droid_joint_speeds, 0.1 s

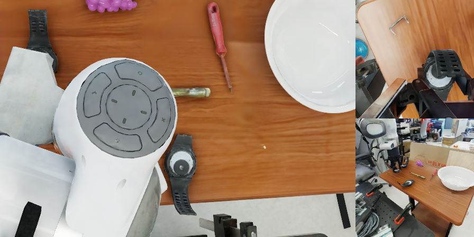R joints 77 38 -57 -131 54 141 85, 494 142 43, 1 1 -100, 96 -27 0, 49. Camera 445 198 719, 11 -27 -96, -3 -96 27

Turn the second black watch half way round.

[0.15, 0.21, -0.17, 0.03, 0.24, -0.18, 1.84, 0.91]
